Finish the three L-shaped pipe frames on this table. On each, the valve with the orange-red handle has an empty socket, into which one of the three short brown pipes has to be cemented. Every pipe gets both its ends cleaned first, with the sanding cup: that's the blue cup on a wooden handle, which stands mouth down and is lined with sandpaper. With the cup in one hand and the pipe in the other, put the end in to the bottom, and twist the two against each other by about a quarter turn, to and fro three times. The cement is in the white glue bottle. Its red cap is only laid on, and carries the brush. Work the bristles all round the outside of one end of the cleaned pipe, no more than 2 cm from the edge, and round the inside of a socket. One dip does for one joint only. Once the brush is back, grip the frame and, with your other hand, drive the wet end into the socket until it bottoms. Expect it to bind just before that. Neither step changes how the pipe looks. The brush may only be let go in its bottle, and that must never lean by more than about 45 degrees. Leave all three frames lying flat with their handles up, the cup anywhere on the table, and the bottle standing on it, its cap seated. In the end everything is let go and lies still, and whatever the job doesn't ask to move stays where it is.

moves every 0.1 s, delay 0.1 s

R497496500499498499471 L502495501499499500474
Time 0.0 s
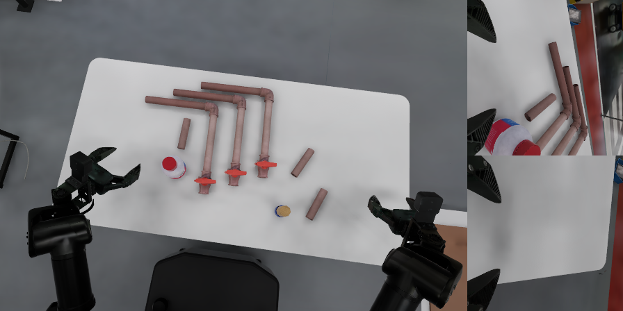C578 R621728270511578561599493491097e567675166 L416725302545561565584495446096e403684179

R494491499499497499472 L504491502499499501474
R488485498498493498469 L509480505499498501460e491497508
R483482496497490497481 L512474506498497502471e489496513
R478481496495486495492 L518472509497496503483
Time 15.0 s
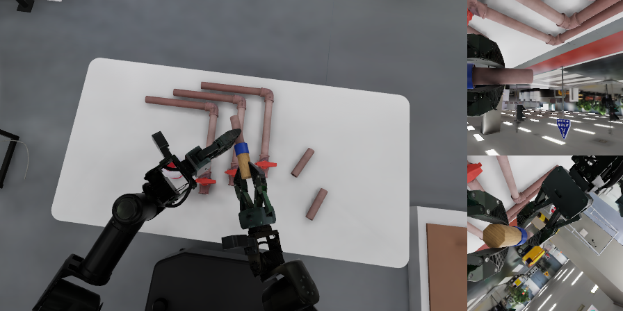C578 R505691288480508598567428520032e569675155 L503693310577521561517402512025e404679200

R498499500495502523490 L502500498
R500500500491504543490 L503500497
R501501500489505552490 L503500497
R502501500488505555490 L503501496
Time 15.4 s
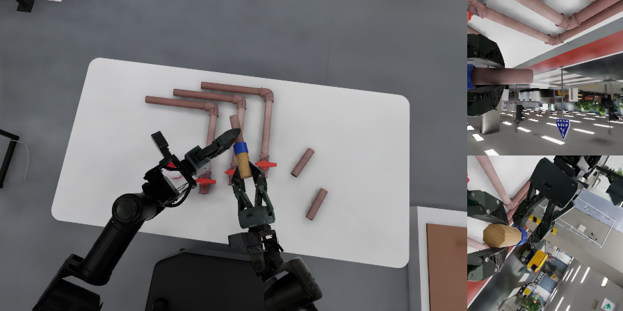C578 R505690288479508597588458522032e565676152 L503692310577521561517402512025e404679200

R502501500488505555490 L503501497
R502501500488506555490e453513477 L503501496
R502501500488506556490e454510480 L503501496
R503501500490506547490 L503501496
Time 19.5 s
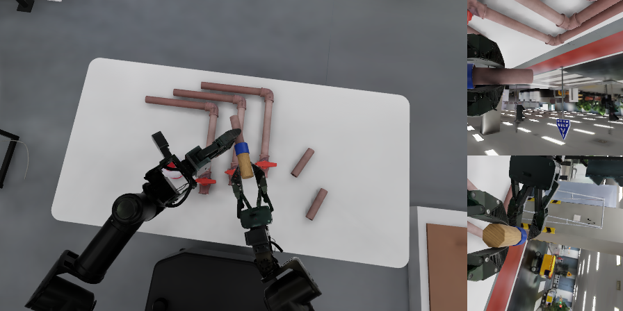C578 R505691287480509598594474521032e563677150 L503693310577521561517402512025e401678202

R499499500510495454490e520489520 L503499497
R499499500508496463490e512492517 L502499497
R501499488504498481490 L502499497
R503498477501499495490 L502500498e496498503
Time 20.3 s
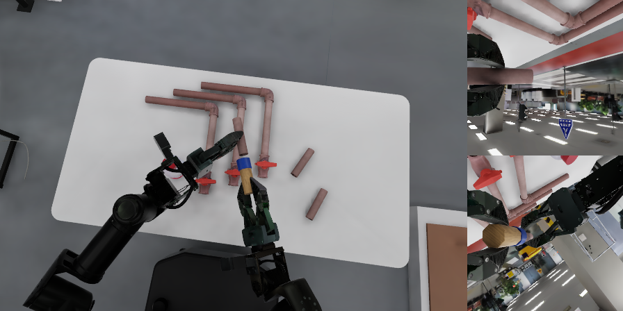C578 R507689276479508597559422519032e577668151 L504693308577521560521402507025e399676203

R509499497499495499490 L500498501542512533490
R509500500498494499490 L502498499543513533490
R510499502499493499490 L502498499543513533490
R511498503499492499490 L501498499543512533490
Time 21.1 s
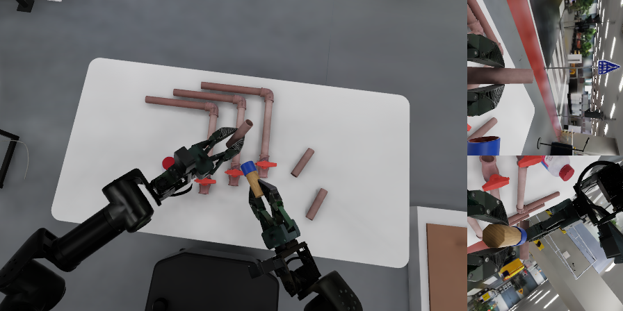C578 R513688275458512590552422535032e591654151 L503693309577521561560510421025e388665215

R516498509499490498490 L502500497542513533490
R517497510499490498490 L501501497543513534490
R518498512499490498490 L501500497543513534490
R517498512499490498490 L500501497542513533490e495485511
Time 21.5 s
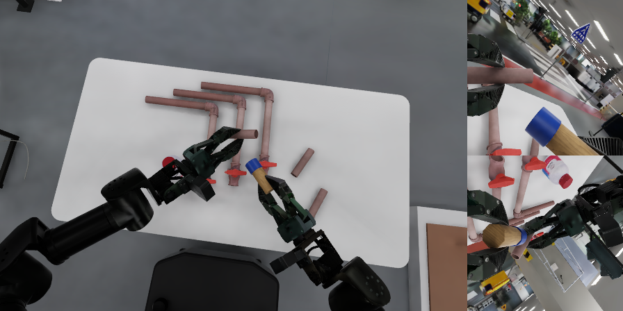C578 R517687277444514582544422544032e595648154 L504692310577521561525578442025e385658220

R506497507499491498490 L491501490524511518490e487489500
R494496501499491499490 L479504483505508504490
R485496496499490500490 L471504483499506499490
R484498496499491499490 L472503481498506499490
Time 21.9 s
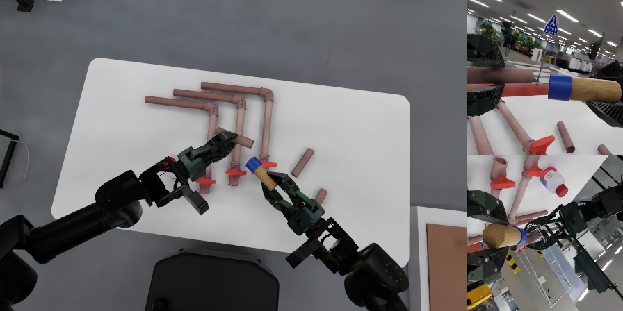C578 R517686278433517572536422551032e595647158 L499692306581519556501594466025e379653221

R482498497499492499490 L473502481498507499490
R480498497499492500490 L473501481499507498490
R480499496499493500490 L473503484499506499490
R483499497499495500490 L476505487499504500490
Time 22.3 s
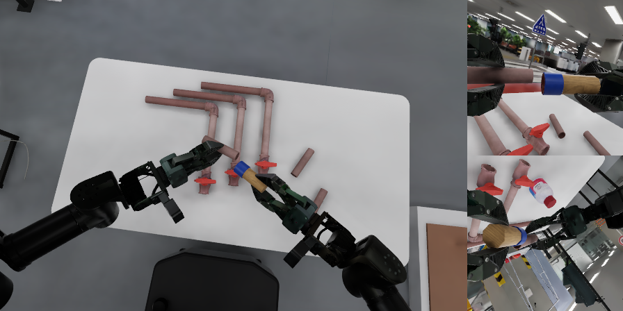C578 R510686276425519563528423557032e594650162 L490691298586517548500594466025e371649217

R485499497500496500490e494509503 L481504489499504499490
R491499499e495507501 L489505492
R493499499500499501490 L489505494
R493501498499499500490 L490503492499502500490
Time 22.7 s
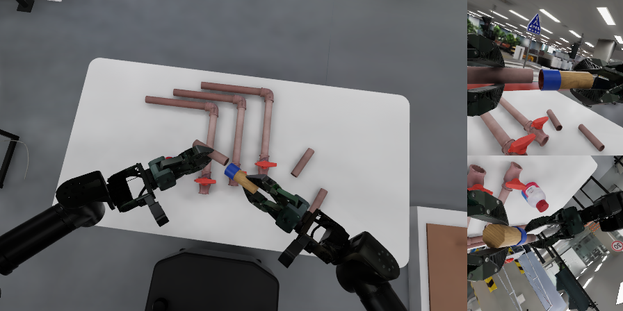C578 R504686275422519560525423558032e592652163 L484691295588516544500594466025e367646215

R491501498499498500490 L490503491499503500490
R491499498 L491503494
R492499498 L491503495499502500490
R493500498500499500490 L491503493
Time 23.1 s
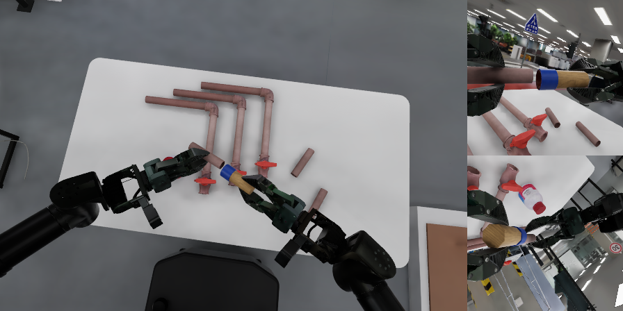C578 R501686275421520558524423559032e591653164 L481691293590516541500594465025e366645214

R492500498 L490503494499502500490
R495500499500499500490 L493502495
R497500499 L496503498
L497502498
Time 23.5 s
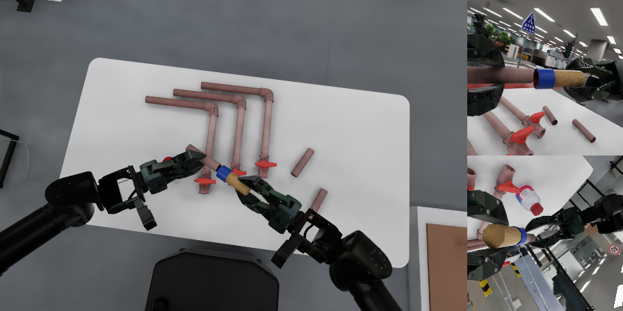C578 R499686274420520557523423559032e591654164 L479691292590515540499594465025e365644213

L497502498
L498502498
L498502498
L498501499
hold
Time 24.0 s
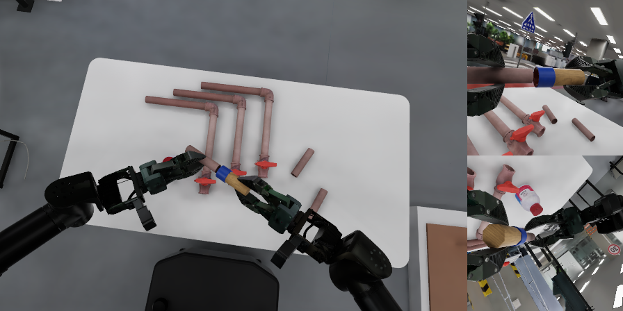C578 R499686274420520557523423559032e591654164 L478692291591516539499594465025e365644213

hold
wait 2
R499500502500499501490
R497500504
R495500506
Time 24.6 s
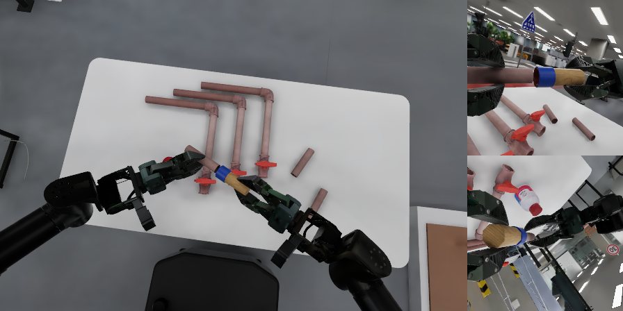C578 R498686274420520556523423560032e590655165 L478692291591516539499593464025e365644213

R493501506
R494501504
R494501504
R493502505
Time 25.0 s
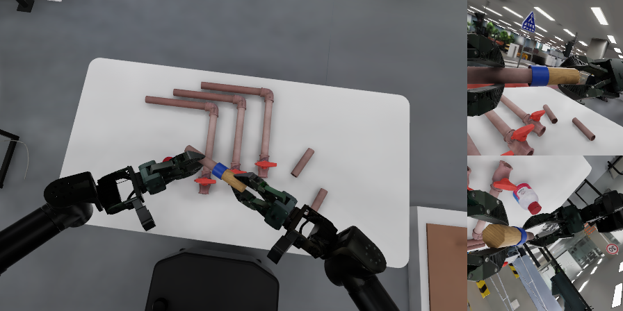C578 R496686276420519556523423560032e588657167 L478692291591516539499593464025e365644213

R493502505
R496501504
R496500503
R495501503
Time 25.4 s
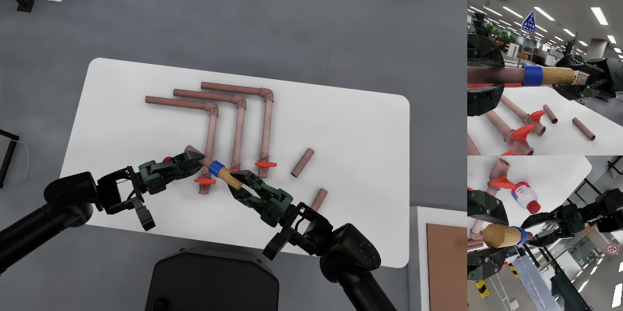C578 R494687278420519556523423560032e587658168 L478692291591516539499593464025e365644213

R493501503
R494501503
R496500501489502508490
R498500500477505516490 L502499499
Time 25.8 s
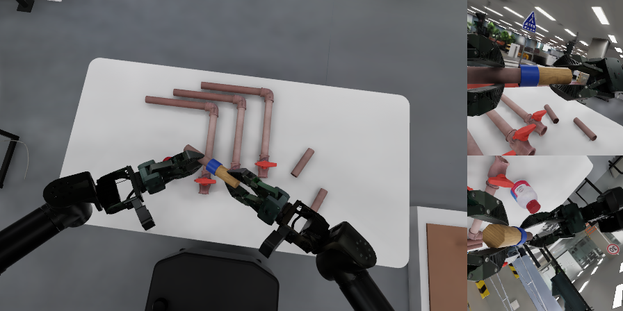C578 R492687279420520556525426562032e586659169 L477692292590516540499593465025e364644213

R498499499465508525490 L503499498
R498498498458510530490 L503499498
R497498498456510532490 L503500497
R498498498456510531490e489512493 L503500497
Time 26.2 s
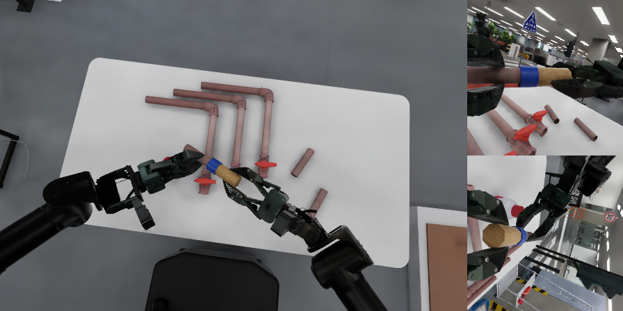C578 R492688279419520556555490583032e583662167 L477692292590516540499593465025e364644213

R498498499456511531490e486514495 L503499497
R499497499456511532490 L503499497
R499497500463509527490 L503499497
R500497501470507521490 L503499498
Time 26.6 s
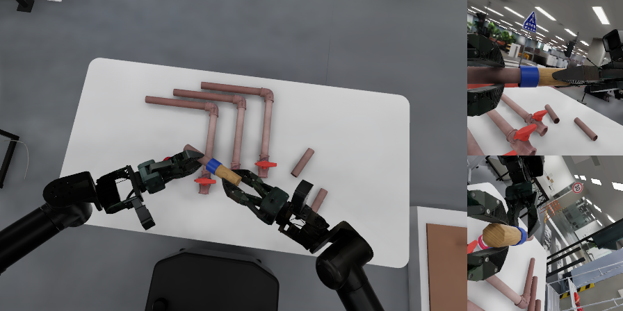C578 R492688279419520556556555562032e580666166 L477692292590516540499593465025e364644213

R499498500496501503490 L503499498
R499498501520495487490e499501496 L502499498
R498499499535491476490e503499493 L502499497
R498500498542490472490 L502500497
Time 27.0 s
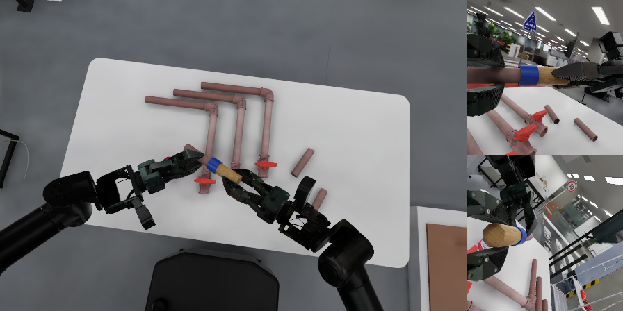C578 R492687279419520556557551565032e579667166 L477692292590516540499594465025e365644213

R498500497545489470490 L502500497
R498501497544489469490 L502501496
R498502498544489469490 L502501496
R499502498545489469490 L502501497
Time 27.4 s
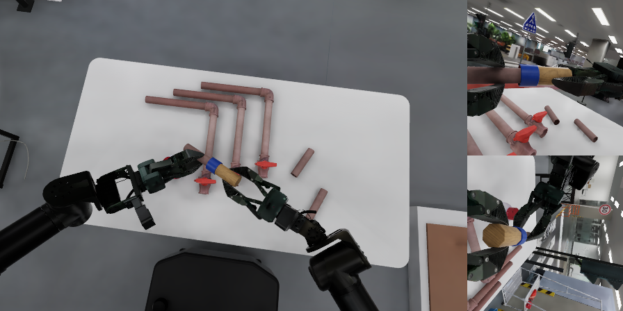C578 R492687279420519556551474582032e581665165 L477692292590516540499594465025e365644213

R499502498537490474490 L502501497
R498501499529492479490e499500506 L502501497
R498500499504498497490e496504499 L502501498
R498500499481504514490 L502500498
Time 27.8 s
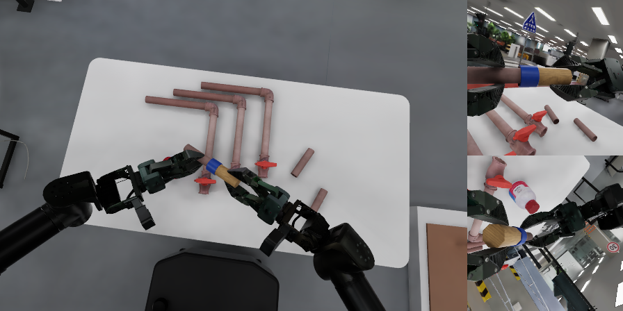C578 R492687279419520556526427563032e582664167 L477692292590516540499594465025e365644213

R498499498465508525490 L502500498
R497499498458510530490 L502500498
R497498498456511531490 L502500497
R497498498455510531490 L502500497
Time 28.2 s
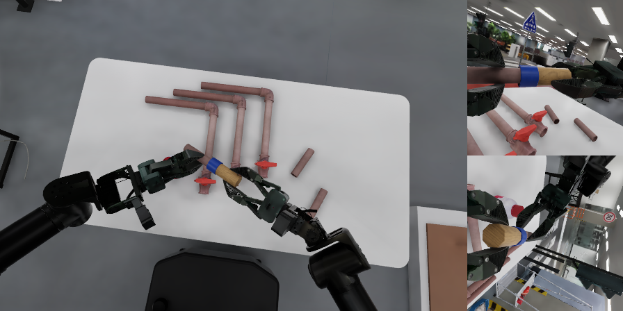C578 R492688279420520556555490583032e578667164 L477692292590516540499594465025e365644213

R498497498455510531490e481515498 L502499497
R498497499456511531490e475519500 L502499498
R499497500463510527490 L502499498
R499498501470508522490 L502499498
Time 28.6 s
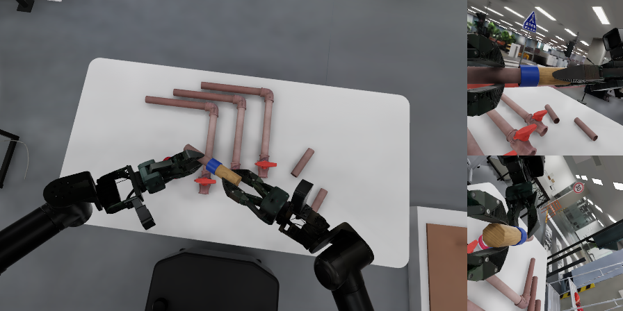C578 R492688279419520556556555562032e573671164 L477692292590516540499593465025e365644213

R500499501496501504490 L502499498
R500499501520495488490 L502499498
R499500499535492476490 L502499498
R498501498542490470490 L502500497
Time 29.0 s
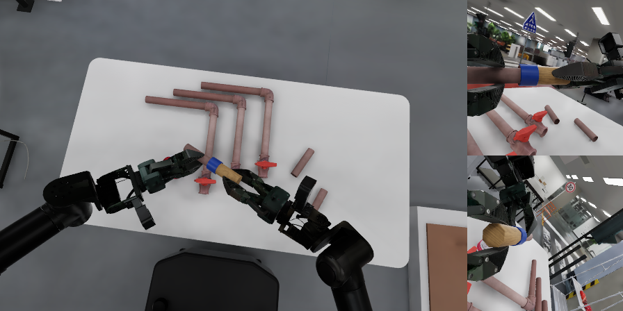C578 R492687279419519556557551565032e571673164 L477692292590516540499594465025e365644213

R498501497545489468490 L502501497
R498502497545489469490e506496497 L502501497
R497502497544489469490e503498501 L501501497
R498503498544489469490 L501502497
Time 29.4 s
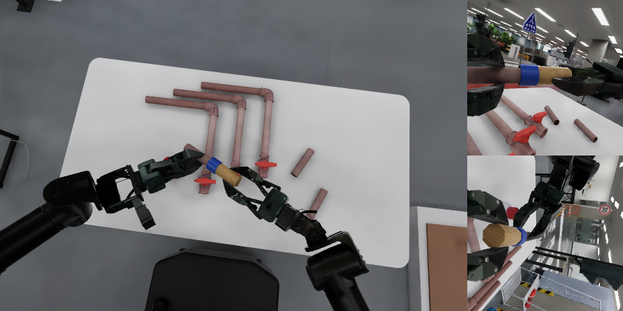C578 R492687279420519557551473582032e576670162 L478691292590516540499594465025e365644213

R498502498537490474490 L501502497
R498502499529492479490 L501502497
R498501499515496489490 L501501498
R498501499504498497490 L501501498
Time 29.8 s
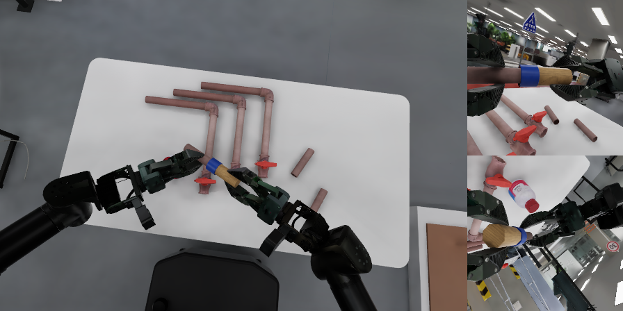C578 R492687279420519556525424561032e578668165 L478692292590516540499594465025e365644213

R498501498 L502501497
R498501498 L502501497
R498501499 L501501498
R498501499 L501501498
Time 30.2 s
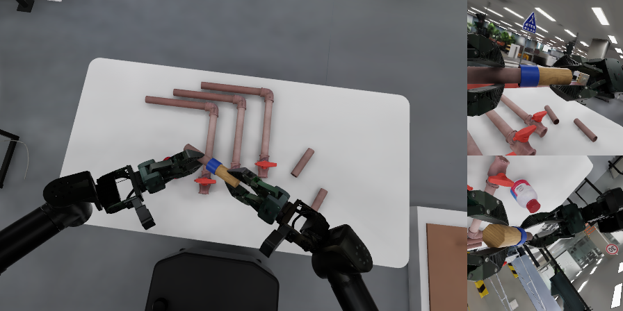C578 R492687279419519556523423559032e578668165 L478692292590516540499594465025e365644213

R498501499 L501501498
R498500498 L501501498
R498500498488503508490 L501500498
R498501499476505516490 L501500498
R497500498465508525490 L501501498
R497499498458510530490 L501500498
R497499497455511532490 L502500498
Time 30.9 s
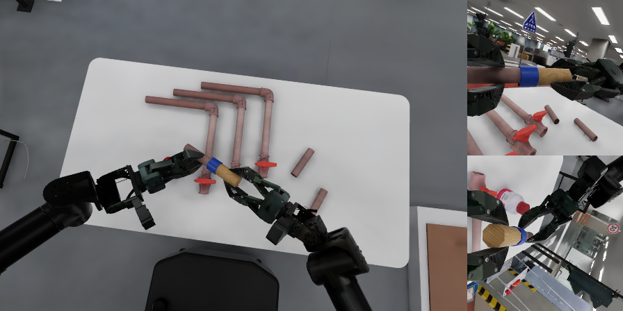C578 R492688279419520556546461580032e576669163 L477692292590516540499594465025e365644213

R497498498456511531490 L502500498
R498497499456510531490 L502500498
R499497500456510532490e468519506 L502499498
R499497501463509527490e465519507 L502499498
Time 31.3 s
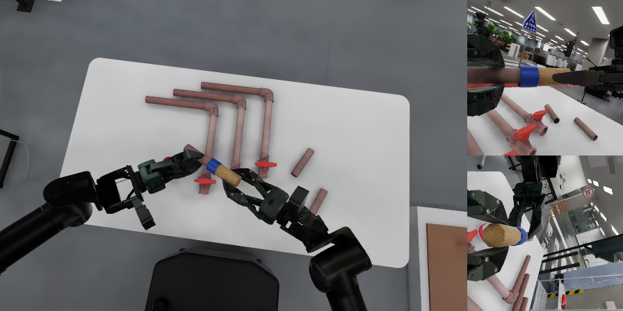C578 R492688279419520555557548566032e569674162 L477692292590517540499593464025e365644213

R499497501470508522490 L502498498
R499498501496502504490 L502498498
R500498501520496488490 L502498498
R498500498535491475490 L502500497
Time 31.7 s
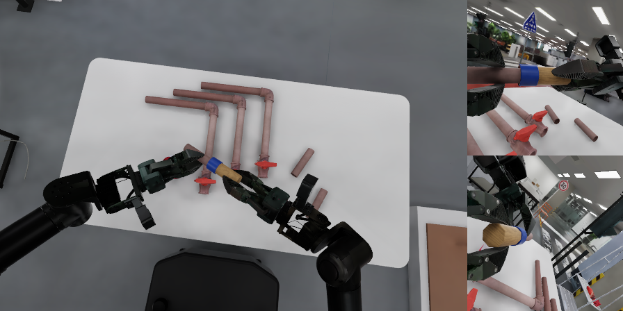C578 R492687279420518556555559559032e563677163 L477692292590516540499594465025e365644213

R498502498542489470490 L502501497
R498502497545489468490 L501501497
R497503496544489469490 L501502496
R497503496544489469490 L502502496
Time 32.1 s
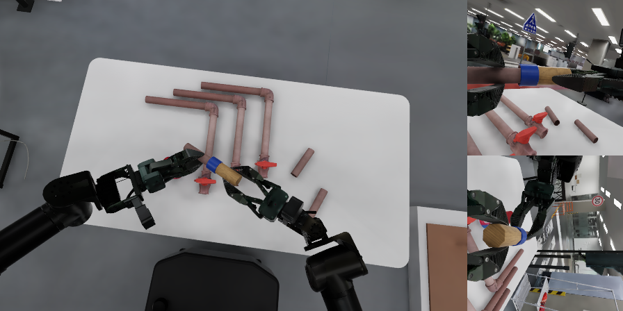C578 R492687280420519557557493582032e570673161 L478691293590516540500594465025e365644213

R498503497544488468490 L501502496
R498503498536490473490e504496509 L501502497
R498503499529492479490e502498508 L501502497
R497501499516496490490 L501501498
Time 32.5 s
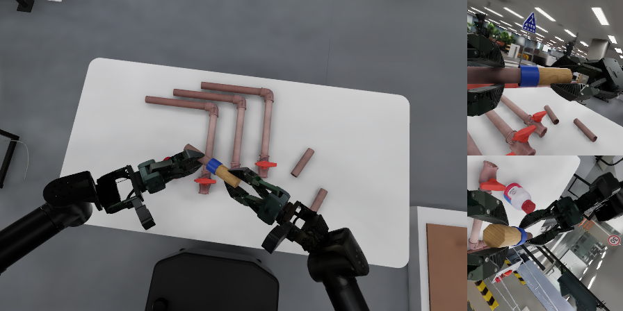C578 R492687279420519556529430565032e574671163 L478692292590516540499594465025e365644213

R498501499504498497490 L501501498
R498501499 L501500498
R498501499 L501500498
R498501499 L501500498
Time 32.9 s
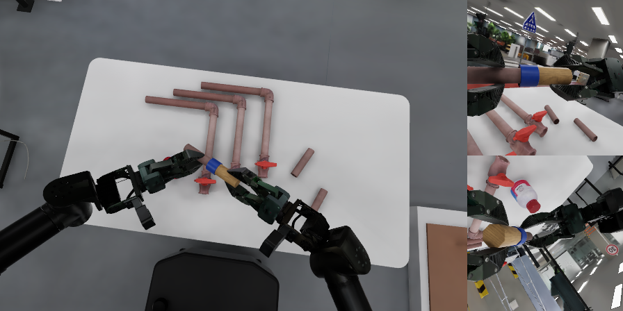C578 R492687279419519556523423559032e575670164 L478692292590516540499594465025e365644213

R498500499 L501500498
R498500498 L501500498
R498501498 L501500498
R504499494 L501500498
R510497490 L501500498
R519496484
R525495482 L496503504
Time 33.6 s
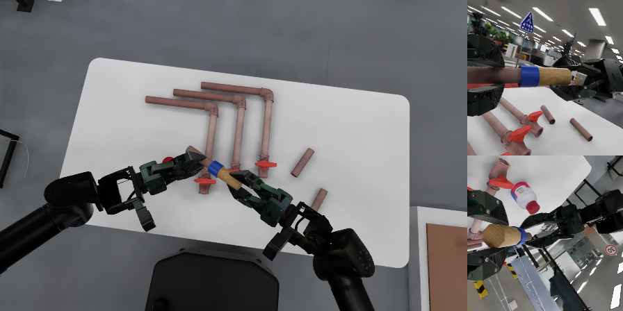C578 R495686276419519555523423560032e577669161 L479691290591515538499593464025e365644213

R516499487499500498490 L495503505
R505503493497500496490 L496503504
R498505494495499492490 L494502501499497499490
R497505493494498489490 L492502500498496498490
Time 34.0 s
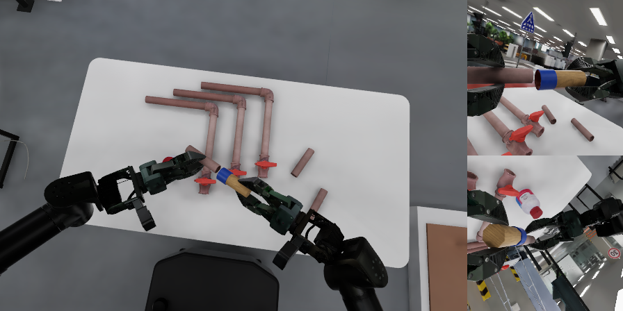C578 R499687272420525555519424562032e581665158 L478692291591516540500593464025e364644213

R496505491493498486490 L487501496496494495490
R495506490491498484490 L482500496494491492490
R493506489491497483490 L476502493492489490490
R493505490492496483490 L474503492492488489490
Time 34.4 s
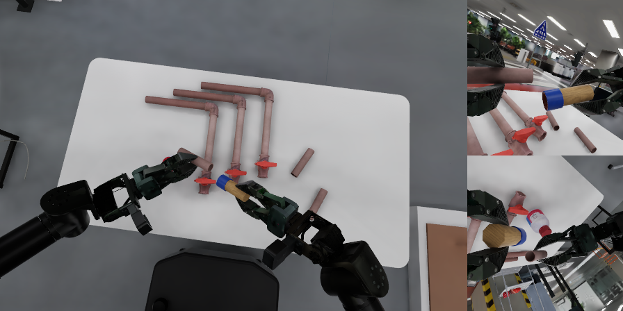C578 R498691268428551547500432573032e584662161 L471692290586509550515590458025e361643208

R493505490492497483490 L472504492491487489490
R494505491491497484490 L472504492491487489490
R492504490491497484490 L472503492491487489490
R493504492492497484490 L472504491491487489490
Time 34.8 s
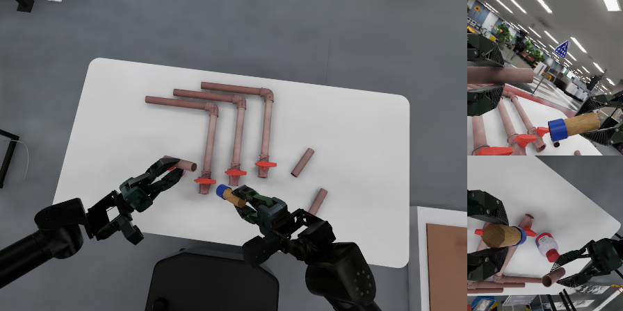C578 R497695264440571537484444581032e583662169 L460692288577503563535581453025e357642202

R490505490492496484490 L472504491491487488490
R491509490491497484490 L472505491490487488490
R489513488491497484490 L473504491490487489490
R489517486492497484490 L473503491491487489490
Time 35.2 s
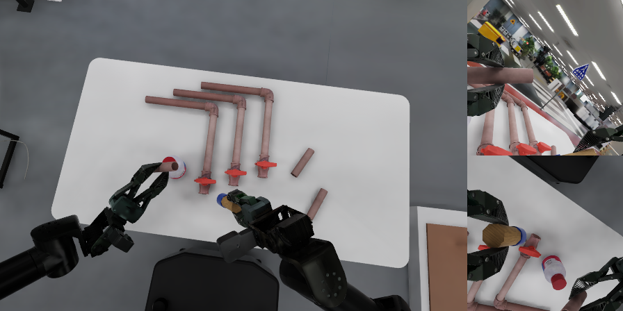C578 R495700259458588524469462587032e577662183 L448693286564500577557568453025e353640197

R488522484491497484490 L473504490491487488490
R488526482491497484490 L472505491491487488490
R489528483491497485490 L472504491491487489490
R490528484492497486490e481489531 L473503492491488489490
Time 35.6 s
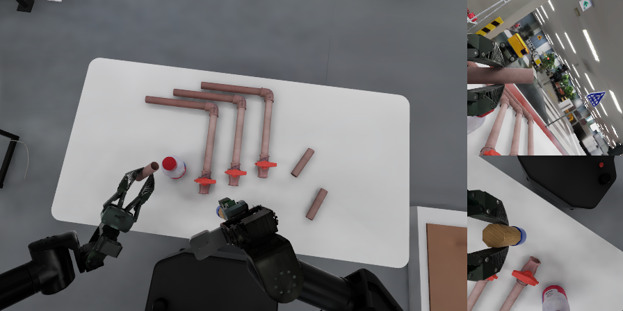C578 R491709252479597510460482590032e569662195 L436694283548501588576551459025e351638193

R494517491495498491490e492485526 L485502494494493493490
R498514496497498493490 L489503495496495495490e498500493
R499517497497499494490 L488501496496494495490e498500493
R498519494497499494490 L487501496496494495490
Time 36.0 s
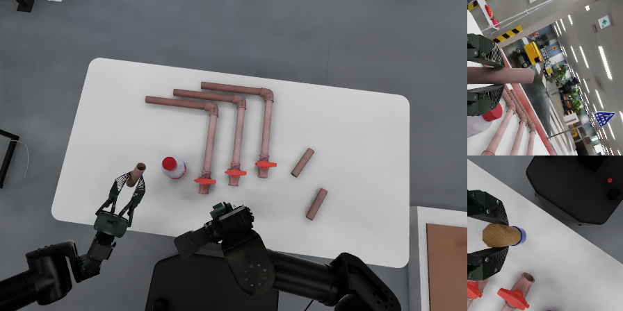C578 R489717249491600502456494590032e564659203 L429695281538504593584539464025e350636191

R498512497498500496490e497487515 L493499498498496497490
R499509499e500484516 L496500499499498498490
R502507503500499498490 L497500499499498498490
R503509500 L496500499
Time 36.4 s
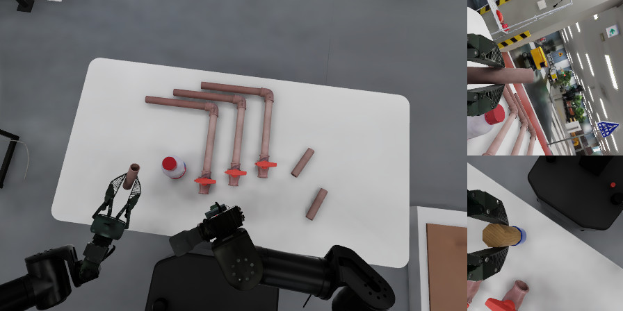C578 R488722247496600499455499589032e561657207 L427695280533505594588535467025e350636189

R501509500499500498490 L497500499499498499490
R500508499e498491509 L497500500
R500505499e500488510 L498500499499499499490
R502503502
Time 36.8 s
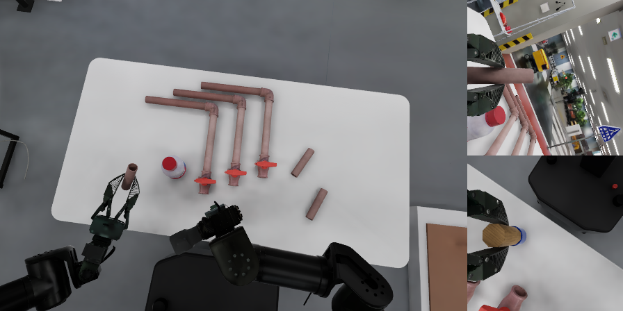C578 R488726247498600498455501589032e561655209 L425695280531506595589533469025e350635189

R501506501
R501505499
R501503498e499497503
R501502498e499497503
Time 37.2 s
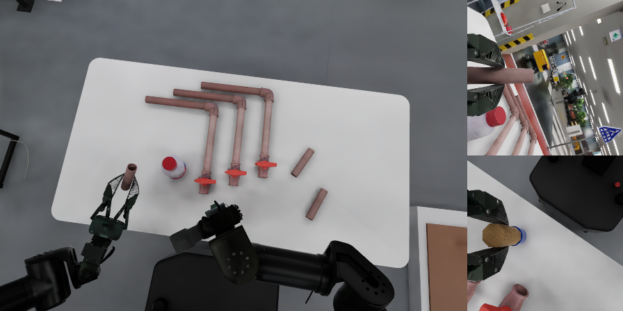C578 R488726248498600499455500589032e561654210 L425695280531506595589533469025e350635189

R501502498
R501503498
R501503498
R501502498
R502502498
R501502498499500499527
R501502498499500499527
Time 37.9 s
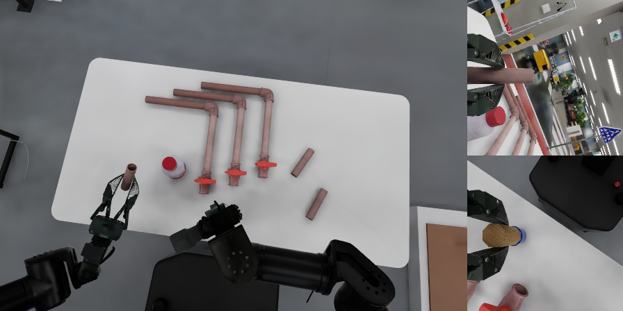C578 R488726248498600499455500589032e561653211 L425695280531506595589533469025e349635189

R501502498499500499524
R500500501500500500511
hold
hold
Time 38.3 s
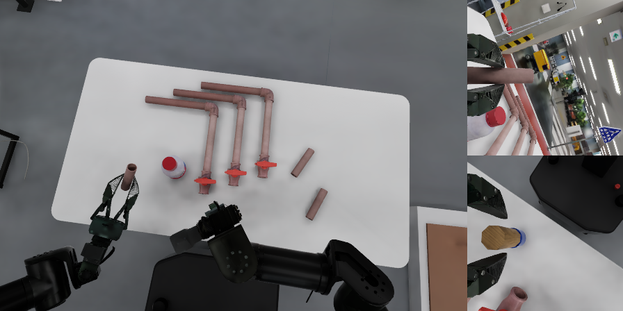C578 R489727247499600498455501589057e561653211 L425695280531506595589533469025e349635189

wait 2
R499493500500501501500
R497486499500502502500
R494477500501503505500
R493472502501505508500
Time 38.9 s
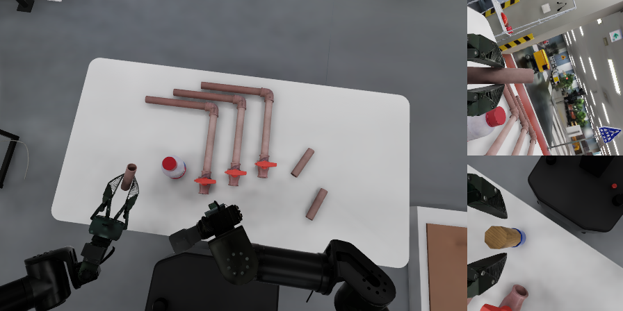C578 R488724247496600498456500590057e561652211 L425695280531506595589533469025e349635189

R491472506501507511500e512493498
R488475508501509514500e512497495
R488481514501510515505
R487489516501511516505
